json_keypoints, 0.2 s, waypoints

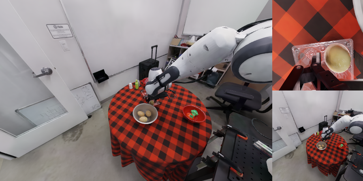R 689 -26 42, 1 0 -100, 52 85 0, 61. Camera 364 440 643, 59 -51 -63, -68 -73 -5
{"arm": {"points": [688.0, -26.1, 161.9, 667.7, -61.1, 41.8, 709.9, 8.3, 41.9]}}

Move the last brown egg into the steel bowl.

{"arm": {"points": [685.9, -26.1, 163.3, 665.5, -61.1, 43.3, 707.7, 8.2, 43.3]}}
